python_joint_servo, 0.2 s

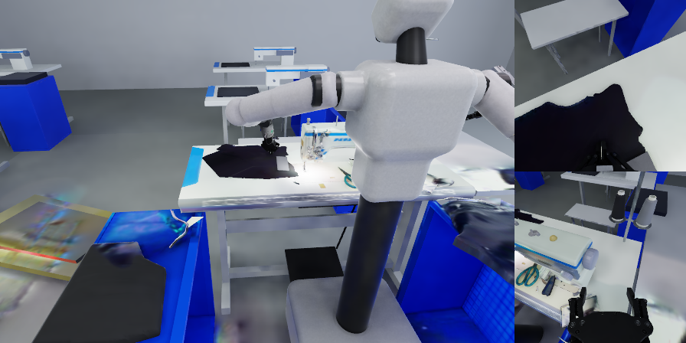R joints -54 29 79 -126 33 43 67, 259 -432 277, 77 30 -57, 36 -93 -2, 70. L joints -59 47 79 -69 -71 43 -4, 567 277 15, 41 -19 -89, -42 -91 0, 0. Camera -759 459 645, 87 -7 -48, -8 -100 0
right.servo_j([-0.936, 0.500, 1.374, -2.195, 0.574, 0.744, 1.172])
right.gripper.move(0.070)
left.servo_j([-1.023, 0.821, 1.371, -1.206, -1.237, 0.757, -0.075])
left.gripper.move(0.000)

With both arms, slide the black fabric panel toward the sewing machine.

left.servo_j([-0.989, 0.881, 1.359, -1.303, -1.269, 0.758, -0.021])
